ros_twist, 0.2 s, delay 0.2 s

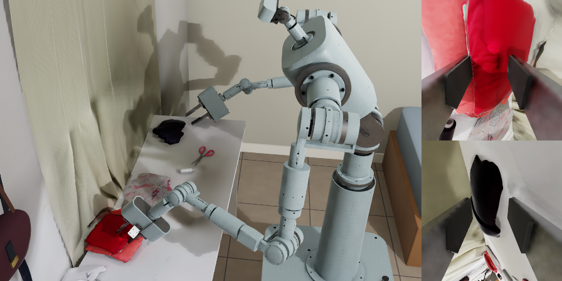R 675 -458 42, 80 32 -50, -54 5 -84, 45. L 760 346 55, 63 -16 -76, 74 -18 65, 45. Base. Head 0 66. Camera 291 1530 1298, 12 -82 -56, -99 -14 0

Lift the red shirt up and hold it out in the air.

right_twist: {linear: {x: 0.000, y: 0.000, z: 0.000}, angular: {x: 0.00, y: 0.00, z: 0.00}}
right_gripper: {position: 0.044}
left_twist: {linear: {x: 0.010, y: -0.003, z: -0.007}, angular: {x: 0.00, y: 0.00, z: 0.00}}
left_gripper: {position: 0.044}
cmd_vel: {linear: {x: 0.000, y: 0.000}, angular: {z: 0.00}}
head: {pan: 0.00, tilt: 0.00}
